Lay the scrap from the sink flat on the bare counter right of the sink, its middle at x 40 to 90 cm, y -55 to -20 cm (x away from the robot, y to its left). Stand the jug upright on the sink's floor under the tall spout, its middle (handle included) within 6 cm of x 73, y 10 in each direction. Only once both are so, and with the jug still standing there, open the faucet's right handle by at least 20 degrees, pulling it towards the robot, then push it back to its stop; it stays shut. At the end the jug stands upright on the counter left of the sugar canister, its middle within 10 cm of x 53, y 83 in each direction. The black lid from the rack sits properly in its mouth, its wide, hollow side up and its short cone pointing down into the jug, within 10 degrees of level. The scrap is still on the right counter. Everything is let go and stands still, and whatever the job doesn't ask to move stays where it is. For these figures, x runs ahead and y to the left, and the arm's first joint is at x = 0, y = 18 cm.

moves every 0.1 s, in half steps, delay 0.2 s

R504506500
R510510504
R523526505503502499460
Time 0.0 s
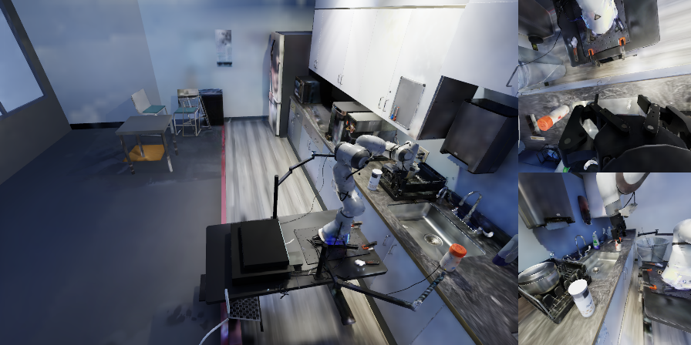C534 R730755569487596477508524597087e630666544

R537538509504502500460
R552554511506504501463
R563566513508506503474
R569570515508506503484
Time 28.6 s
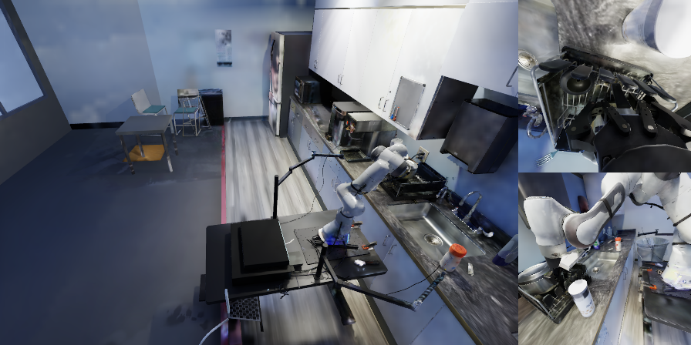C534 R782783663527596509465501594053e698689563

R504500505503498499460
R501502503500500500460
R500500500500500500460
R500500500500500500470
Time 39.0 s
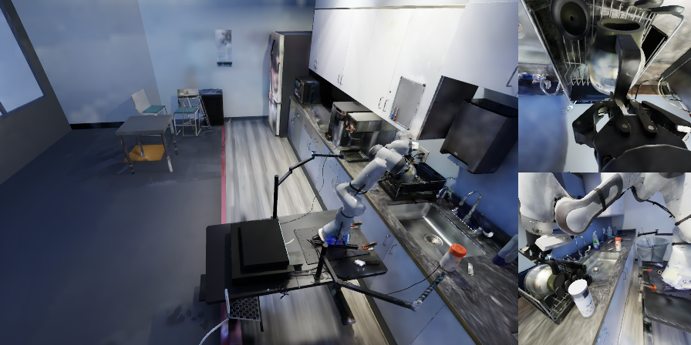C534 R806754667553582521476490597026e695686565

hold
R497496498
R498490496
R497476493
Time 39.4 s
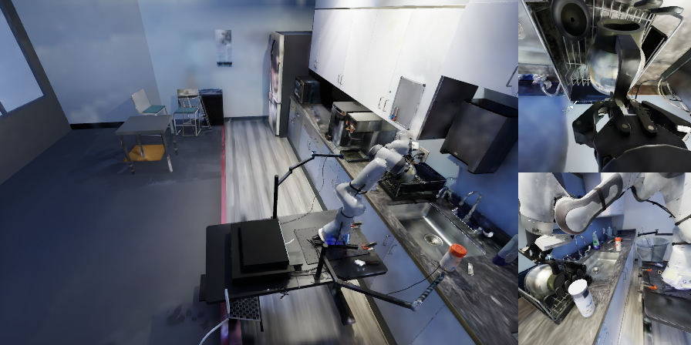C534 R806754667553582521476491597026e694686565

R495462492
R496444488
R497426486
R498410480504500493490
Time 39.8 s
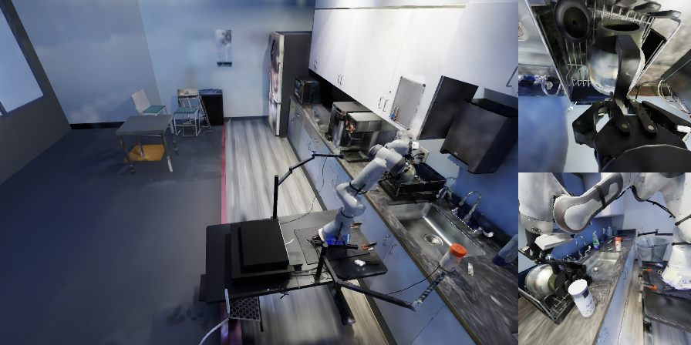C534 R804753666551584520476492597026e694685564

R501398475505500492490
R499392464505500489490
R496394453506500487490
R494398442504502486490
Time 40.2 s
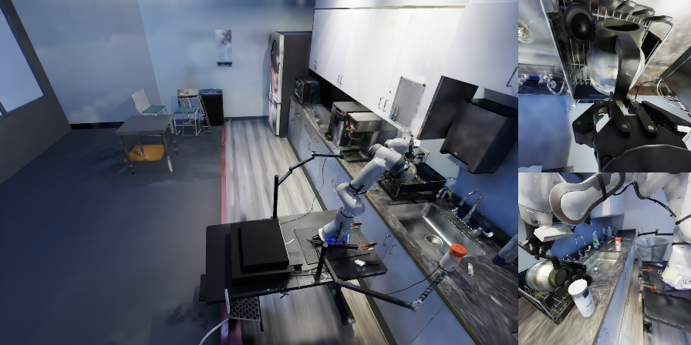C534 R804744663550584520476491597026e690682562

R487402433501502487490
R484406427496506488490
R480408422493510489490
R479412416491516492490
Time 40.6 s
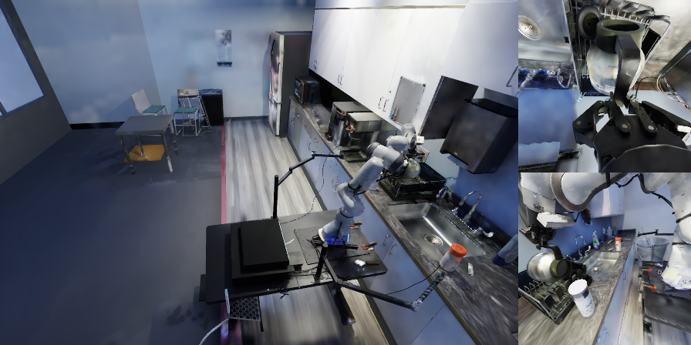C534 R803736655552583519477492597026e685678559

R480414415491520492490
R486422409492528495490
R491430405494536494490
R496440401498546496490
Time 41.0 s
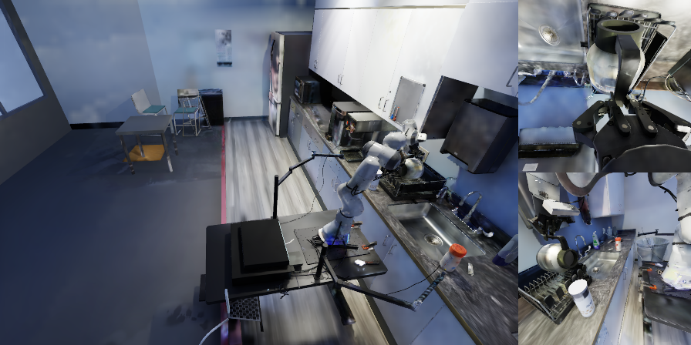C534 R799728644552585509485499599026e678674557

R500446398502552497490
R504452399505556496490
R509454399505558496490
R513456404506558494490
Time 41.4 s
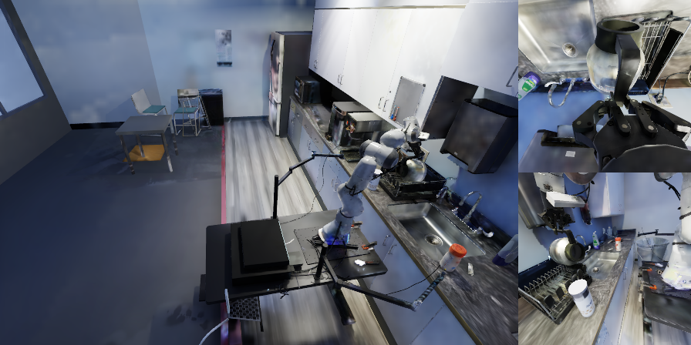C534 R797725628547588493511502599026e674672556

R516458406504560493490
R521460409505560492490
R525460412504560490490
R529464412504560490490
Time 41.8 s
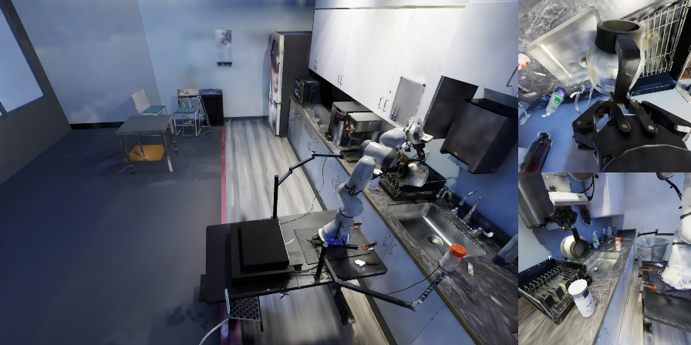C534 R796725616541590482535503594026e673671555

R532466414502558489490
R539480418502556489490
R544490422501554487490
R549508425501550487490
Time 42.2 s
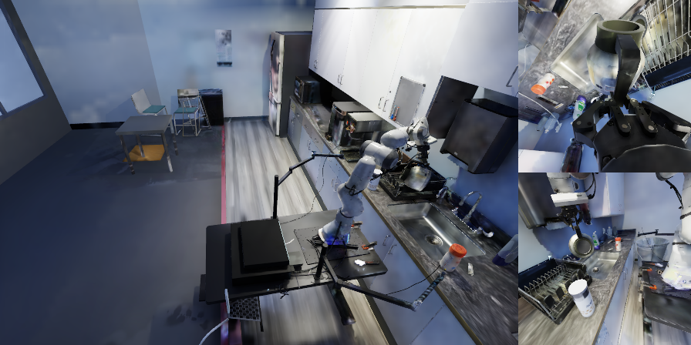C534 R796726601531591471562504578026e675672554

R551518426501546487490
R551526426499544487490
R550528423499544487490
R551530421499542487490
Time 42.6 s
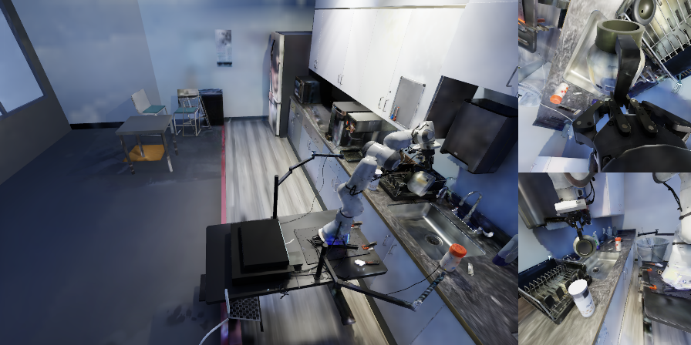C534 R798732592524591466577504564026e678673553

R551530421499542487490
R550530420499542487490
R550530420497542486490
R547534428497540486490
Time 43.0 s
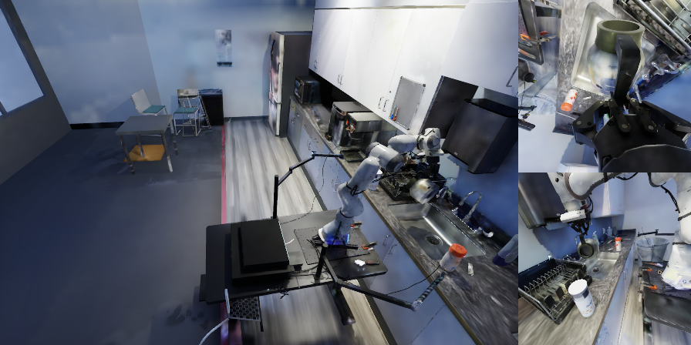C534 R801742581516591463588504548026e683676552

R547538435496536488490
R546546453496530488490
R546552468497524486490
R545560481497518486490
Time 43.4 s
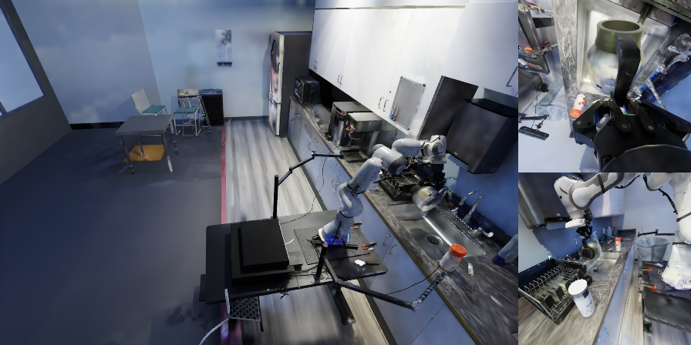C534 R803752572508591460595505531026e688678551

R549564490498514485490
R546568494498512485490
R544572494498512485490
R542574493498510485490
